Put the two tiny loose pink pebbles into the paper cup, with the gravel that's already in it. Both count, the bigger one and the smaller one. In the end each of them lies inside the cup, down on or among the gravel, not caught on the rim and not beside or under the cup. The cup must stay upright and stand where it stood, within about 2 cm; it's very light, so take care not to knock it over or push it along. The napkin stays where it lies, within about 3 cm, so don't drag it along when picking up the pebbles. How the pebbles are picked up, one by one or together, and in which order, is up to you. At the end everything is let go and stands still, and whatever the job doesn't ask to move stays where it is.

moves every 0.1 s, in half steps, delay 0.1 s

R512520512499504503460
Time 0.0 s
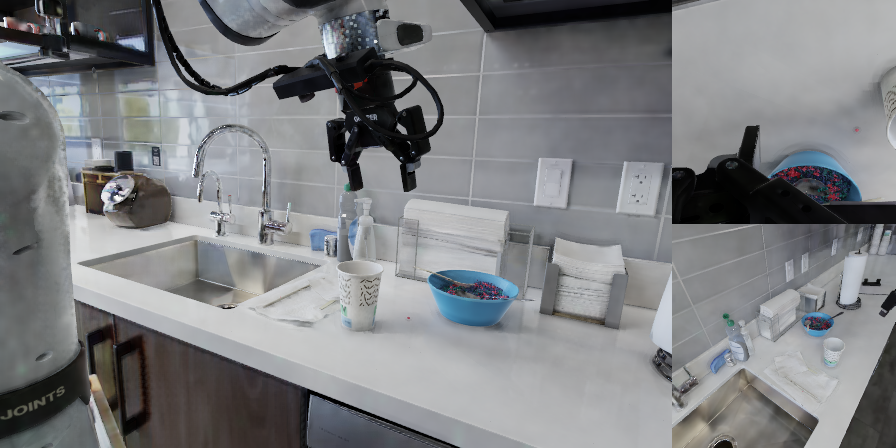C512 R516520390523597509429511569088e409424318

R524540524498508505460
R537562539498512510460
R548574551499516512460
R556576558499516512460
R559578564499518512464
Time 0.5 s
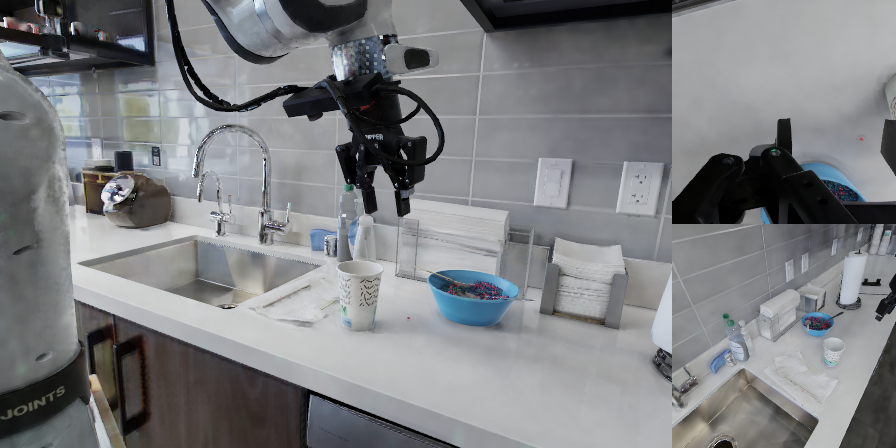C512 R519529394519598507432509573046e417422325

R561578565499518512474
R559576566499518512484
R559578566499518512494
R559578566499518512500
R559576566499518512500
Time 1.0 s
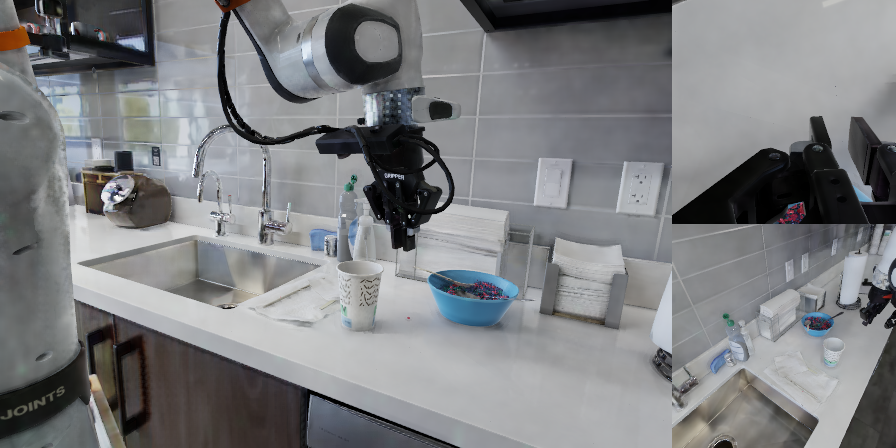C512 R527543402512599503438506578020e435421339

R559578566500518511500
R560578568500518511500
R557574565500518511500
R547556552501514508500
R541548548501514506500
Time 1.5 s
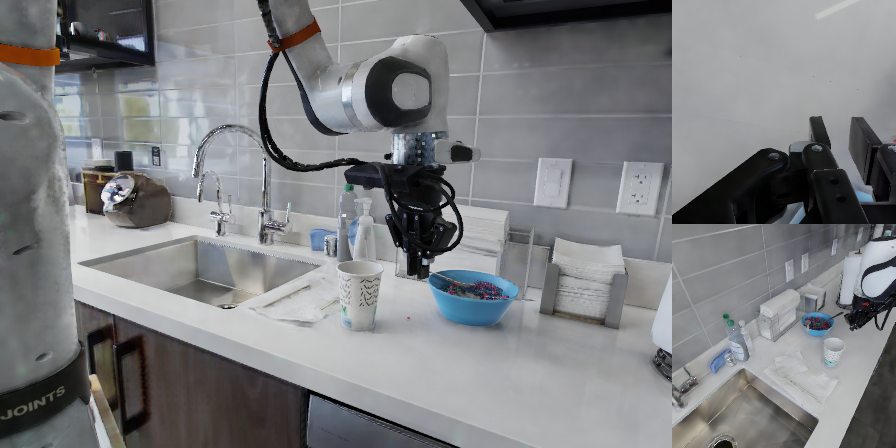C512 R535556410506600500444503583020e450426351

R536538541501512506500
R530532539502512504500
R525526537502510504500
R521522532500510504500
R517518530502508504500
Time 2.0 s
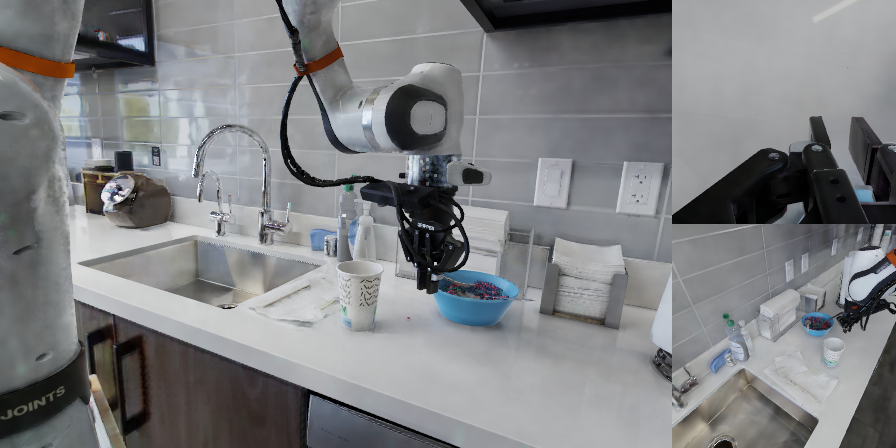C512 R539563414503600499448502585020e458430357

R516516526500508504500
R512516523500508504500
R512514523500508504500
R510512522501508506500
R508508518500506504500
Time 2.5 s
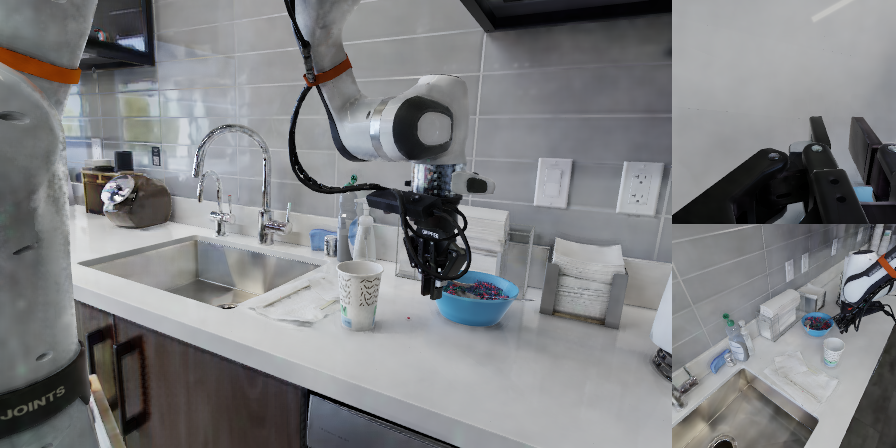C512 R542566416503600499450502587020e462433360

R505504515500506504500
R501500513500506504500
R500496511500504504500
R498496510
R498496510
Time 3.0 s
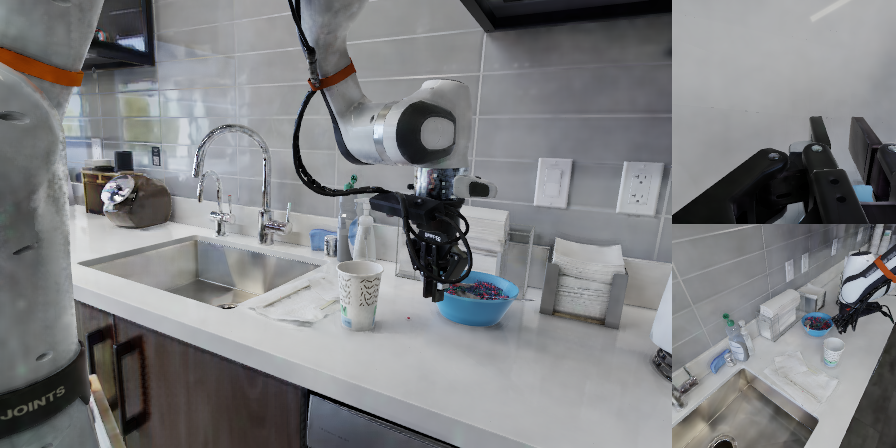C512 R542567417502600499451501587020e463434361

R499496507
R500498504
hold
hold
hold
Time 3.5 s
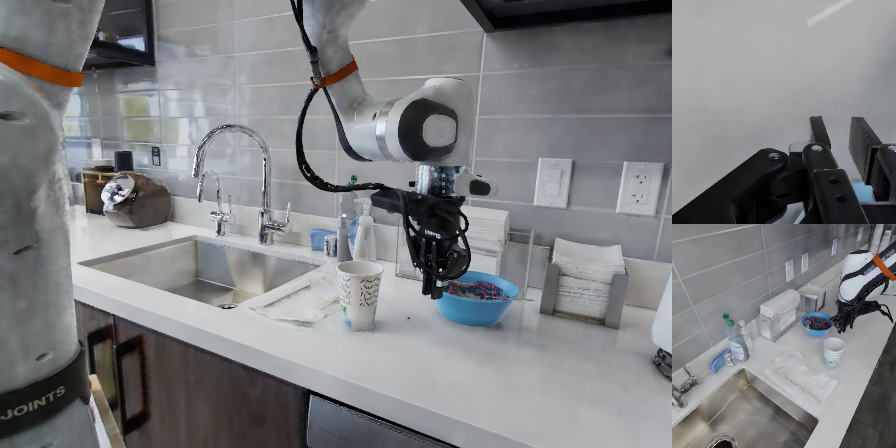C512 R542566418500600499452501588020e463435362

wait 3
R494510522
R487518545
R481532567
R482542578
R486546574
R497536554
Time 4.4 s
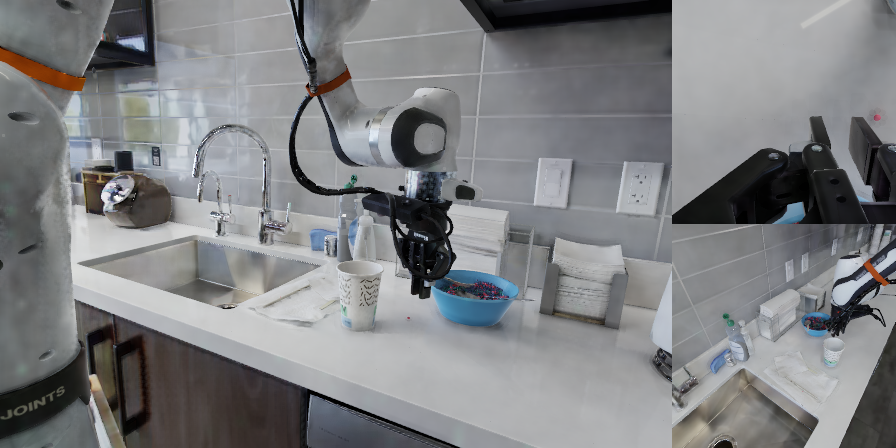C512 R537571429499600499452500588020e465437366

R504536540
R511534530
R511532526
R510530524502500495500
R510526522504500494500
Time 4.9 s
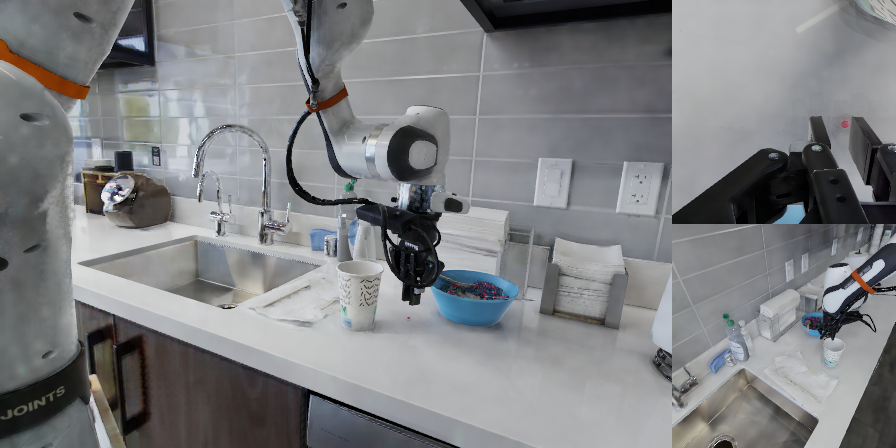C512 R536577434498600498452501588020e467441370

R509522520504500494500
R511520519504500494500
R510518518504500494500
R508518518502500495500
R509516516502498495500
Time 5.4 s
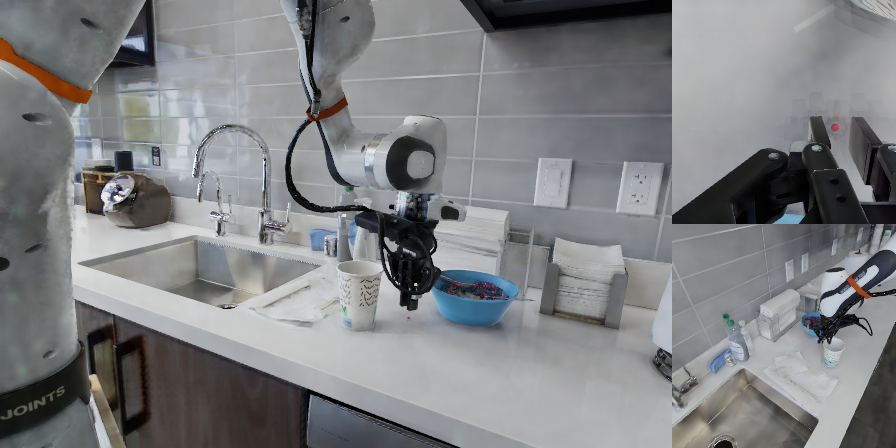C512 R536580436498600498453500588020e468444372

R510512513502498495500
R511508510503498492500
R511504506503500492500
R511502504503500492500
R512502501502498495500
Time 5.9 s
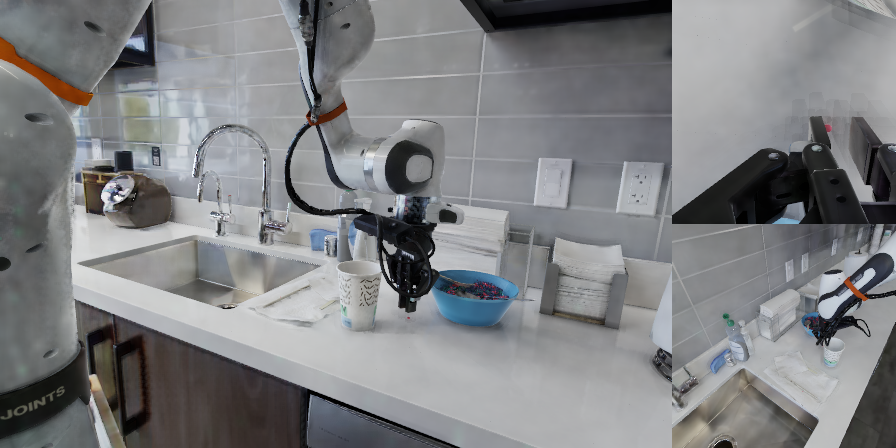C512 R535581438498600498453500588020e469445374

R512502501502498495500
R509504500
R508504499
R505502496
R502502495
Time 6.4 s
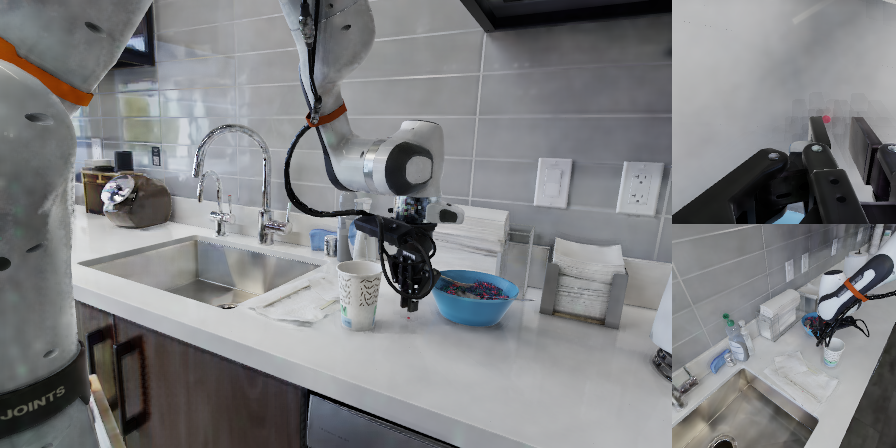C512 R537582439500600500452500588020e469445374

R500500496
R500498496
R498498496
R498498496
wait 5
R497504499
R497512499
R497518499
R499522498
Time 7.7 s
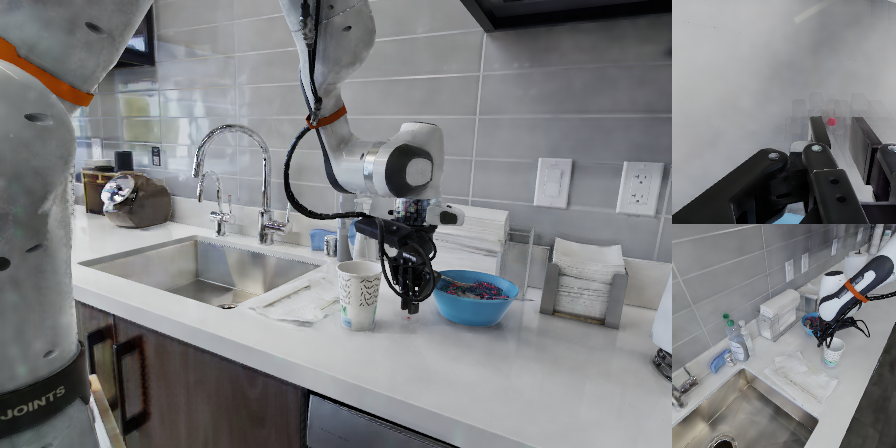C512 R537582438500600499452501588020e469445374

R501522502
R503520503
R503520503
R504518505
R504516505
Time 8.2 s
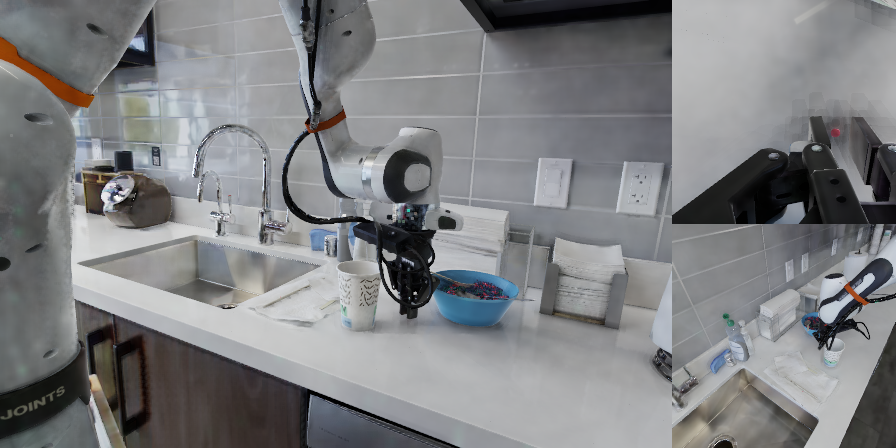C512 R536585437500600499452501588020e470446374

R504516505
R504514505
R504514505
R504512505
R504512505
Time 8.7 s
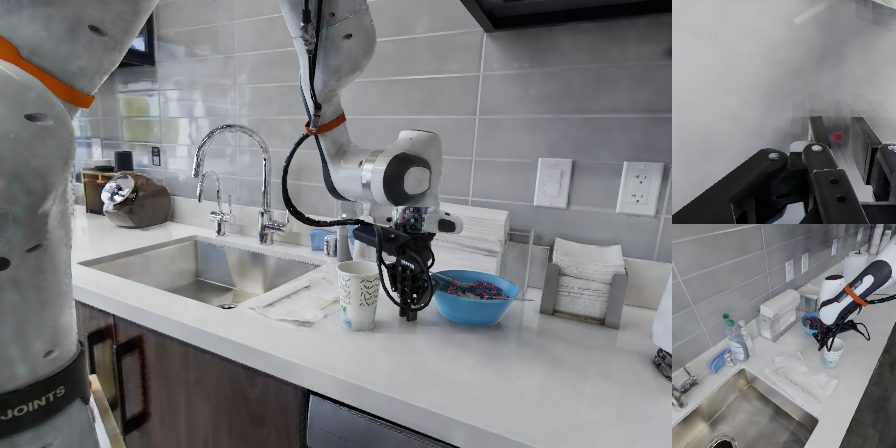C512 R536586437500600499452501588020e470446374

R504510505
R504510505
R504508505
R504506505500500500480
R504506505500500500480
R504506505500500500483
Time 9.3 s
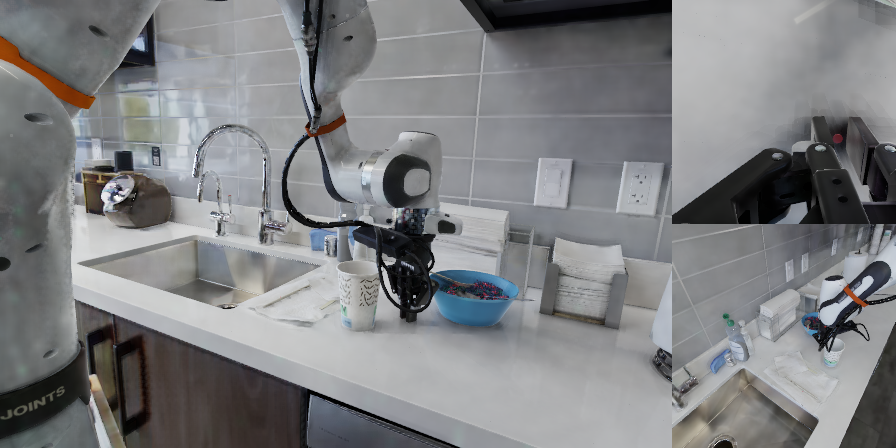C512 R536586437500600499452501588007e470447375

R503506503500500500493
R501506502500500500495
R501506502500500500495
R501506502500500500495
R500506500
R498506501
R498506501
R498506501
R498504501
R498502501
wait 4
R498478501
R498456501
R496420500500504500495
R493386499500508500495
R483346490498518501495
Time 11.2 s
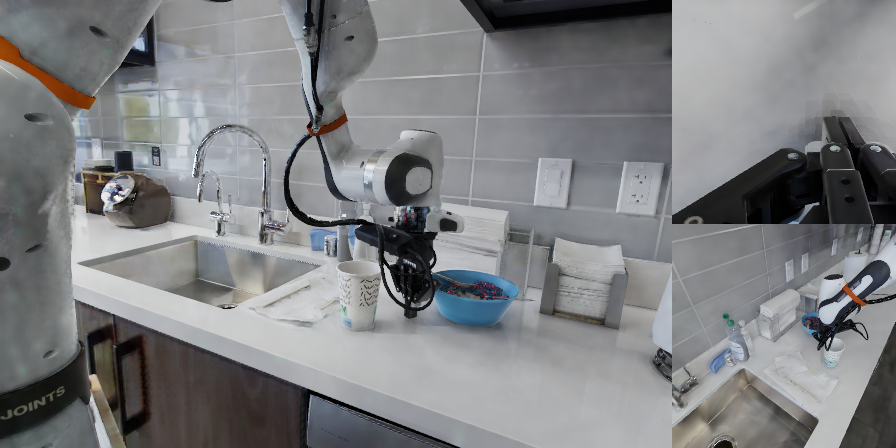C512 R538583439502600501453500588004e469445374

R471320484497528503495
R468350481497522503495
R451352473497526503495
R435356465497530503495
R411382456495532504495
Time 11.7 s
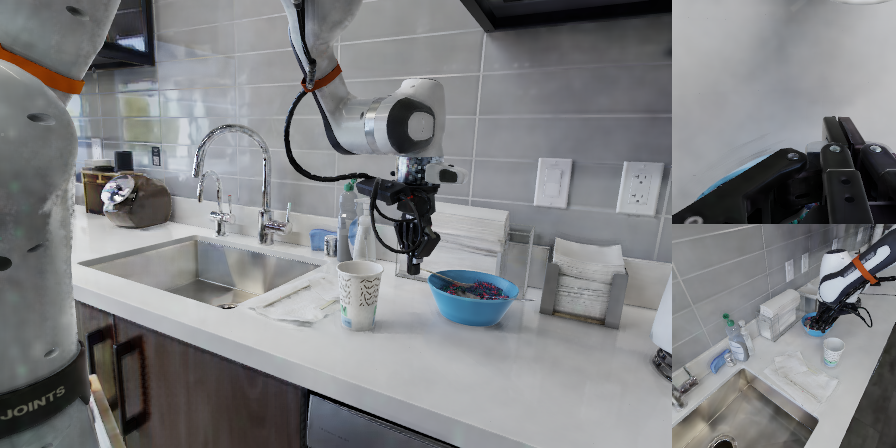C512 R537560440502600501468500595004e461436367

R393404451497532503495
R385428448497528503495
R406450450497520503495
R417470449497516503495
R431484452497514503495
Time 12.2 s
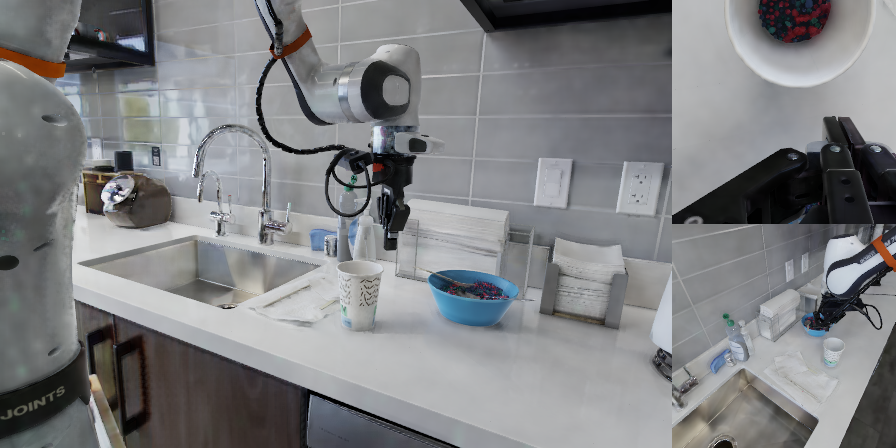C512 R523551437501600500484500599004e452429360

R438492457499514503495
R443494464500512500495
R450490472502510499495
R456486475502508499495
R461482476502506499495
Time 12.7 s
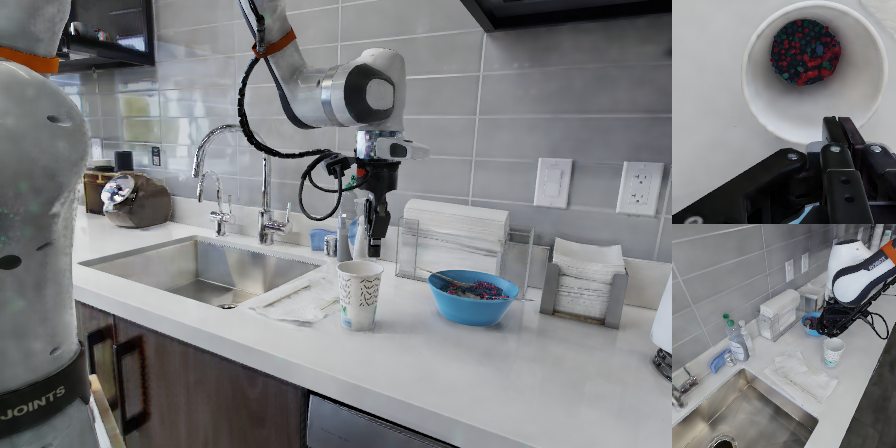C512 R516554434500600498492502600004e449427358

R464482477
R464482479502504499495
R463482479502506499495
R468480481
R473478483
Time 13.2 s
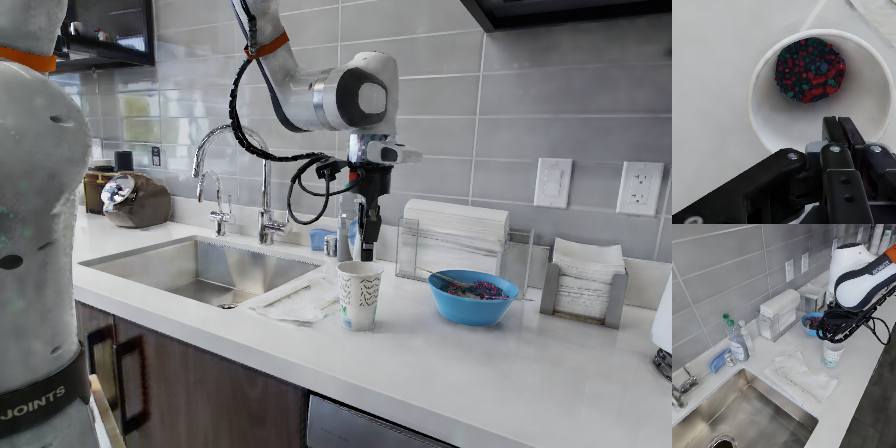C512 R513555433499600498495502600004e448427357

R478476484
R480474485
R484474488
R489478490
R493484494
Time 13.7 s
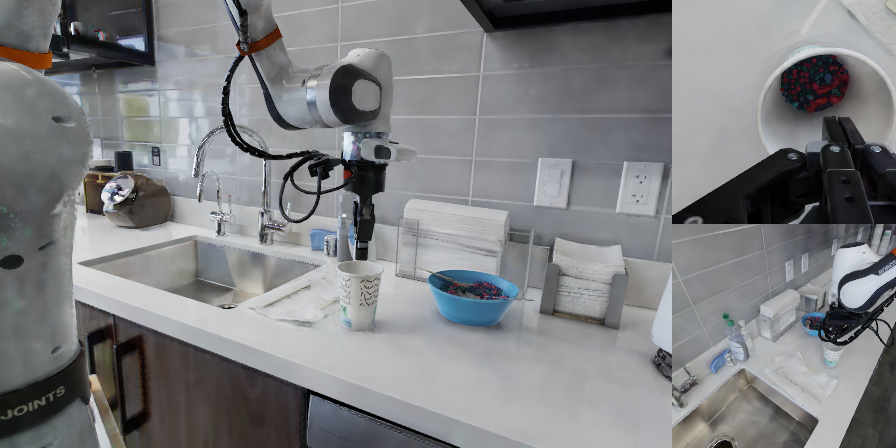C512 R511553431500600499495501600004e445425355

R498494496
hold
R503506503
R503506503
R504506505
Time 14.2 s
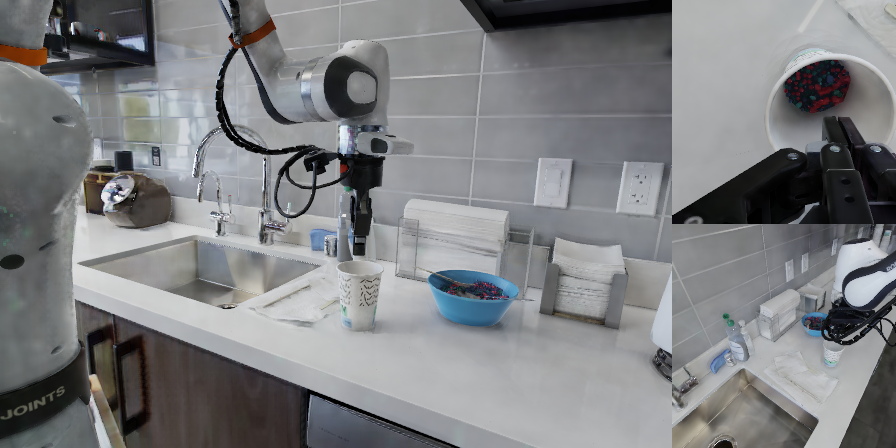C512 R510552430500600500496501600004e444424353

R504506505
R504506505
R504506505
R505504507
R505500507
R503498507
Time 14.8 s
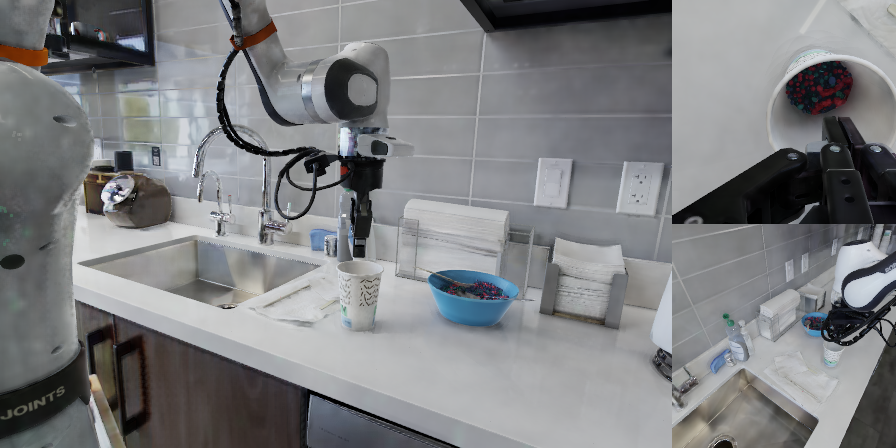C512 R510552430500600499496501600004e444425354

R502498504
hold
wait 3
R497516499
R497532499
R497550499
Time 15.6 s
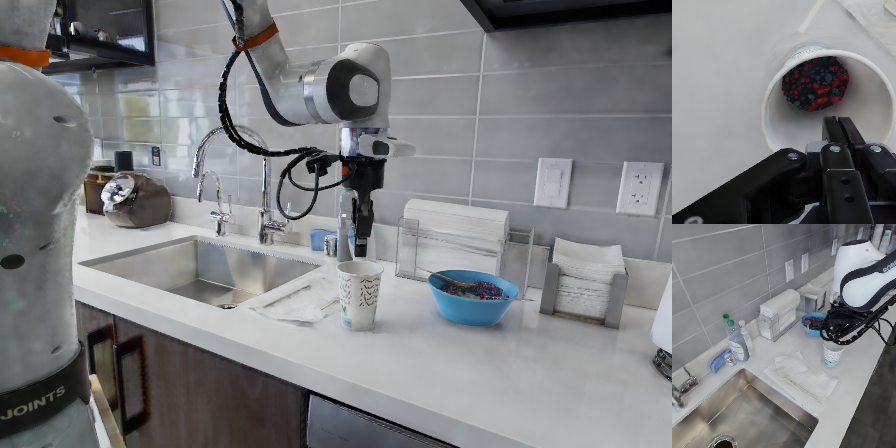C512 R510553431500600499495501600004e445425355

R498558501
R498558501
R498542501
R498534501
R498526501
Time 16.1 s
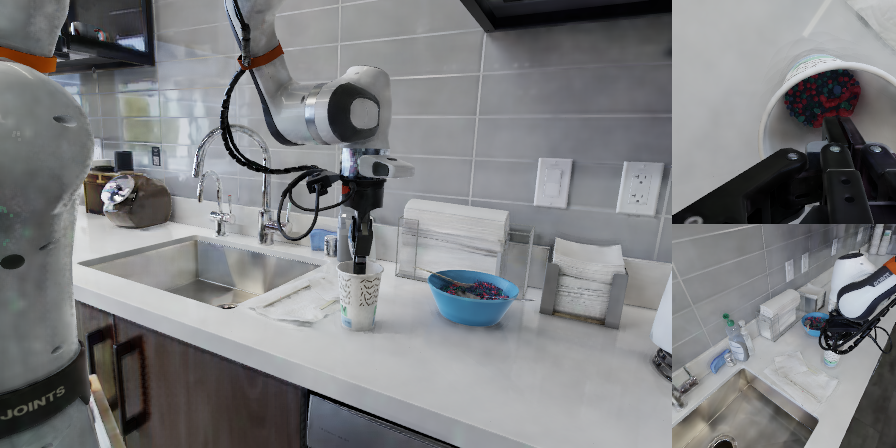C512 R511562430499600498495502600004e449427359

R498522501
R497522499
R497522499
R497524499
R497522499
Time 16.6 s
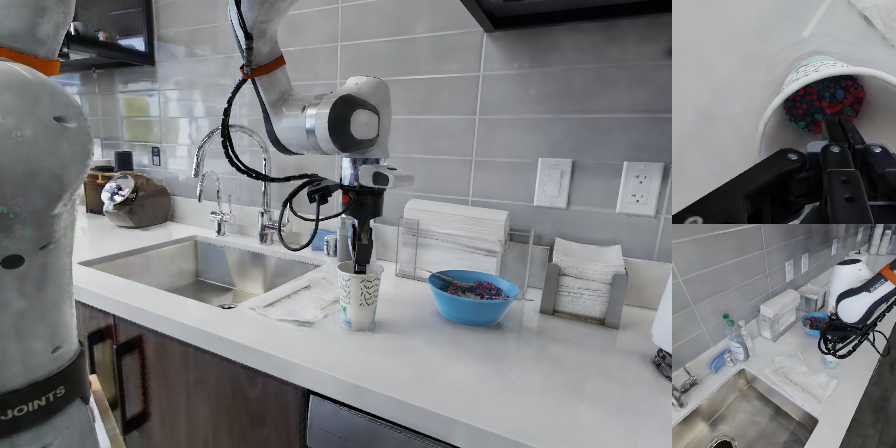C512 R511566431499600498495502600004e450429361

R497516499503500497514
R497510499504500498505
R497506497504500498505
R497504497
R497502497
